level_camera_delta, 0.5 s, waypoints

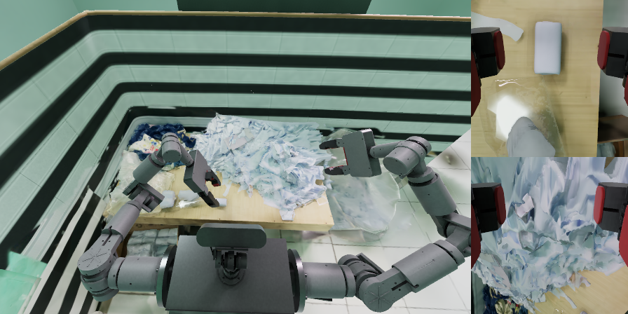R 463 807 647, -14 82 55, 19 57 -80, 106. L -100 1010 555, 34 94 -2, -6 0 -100, 106. Camera 1471, 0 78 63, 100 -1 0

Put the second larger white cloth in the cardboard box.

R500500500500500500500 L509569504501498500500
